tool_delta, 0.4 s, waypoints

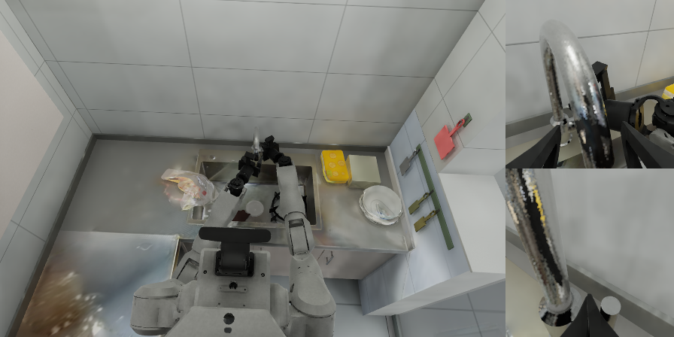R 78 1322 1020, -53 27 80, 83 0 55, 0. L 41 1199 851, 43 14 89, 90 0 -43, 53. Camera 1629, 2 84 55, 100 -2 0

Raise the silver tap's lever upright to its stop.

R503502504499501500500 L500500500500500500502
